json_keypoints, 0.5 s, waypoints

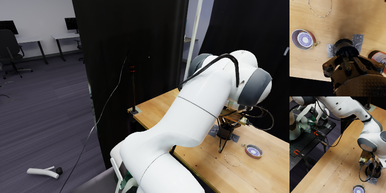R 669 120 40, 0 1 -100, -28 96 1, 11. Camera -148 -168 722, 47 71 -53, 83 -55 0
{"arm": {"points": [669.6, 119.1, 159.6, 673.7, 105.0, 39.5, 665.0, 134.7, 39.7]}}

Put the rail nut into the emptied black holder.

{"arm": {"points": [668.6, 119.2, 161.1, 674.5, 98.6, 40.9, 662.2, 141.4, 41.2]}}
